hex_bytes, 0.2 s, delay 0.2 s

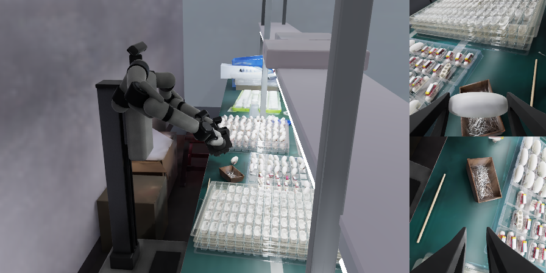R 74 658 1587, 15 74 66, 93 -34 17, 20. L 97 696 1791, 33 34 -88, -94 17 -29, 58. Camera 859, 0 34 94, 100 0 0

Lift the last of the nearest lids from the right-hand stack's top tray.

77E7E47DF8E17846FFF8371675175590879E73E696
